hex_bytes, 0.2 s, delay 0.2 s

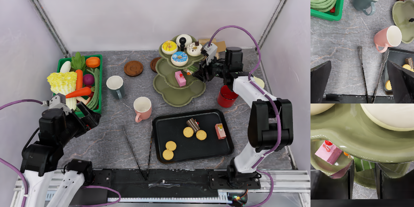R 153 758 606, -71 38 59, 64 1 77, 31. L -288 709 347, 9 55 83, 87 -45 20, 92. Camera 940, -4 86 50, 100 5 0

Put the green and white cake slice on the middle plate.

7F98007FF80080080072580080080080080080001C
